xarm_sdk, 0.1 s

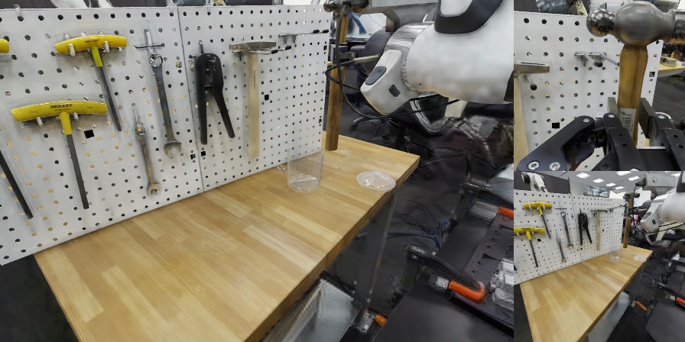R 470 -6 325, 93 -38 -4, -38 -93 3, 24. Camera 116 529 395, 66 -57 -49, -66 -75 -3
arm.set_servo_cartesian([469.6, -6.3, 324.6, 141.1, -87.2, 16.8])
arm.set_gripper_position(235)

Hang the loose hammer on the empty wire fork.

arm.set_servo_cartesian([480.8, -4.3, 330.5, 181.4, -88.9, -23.5])
arm.set_gripper_position(1)
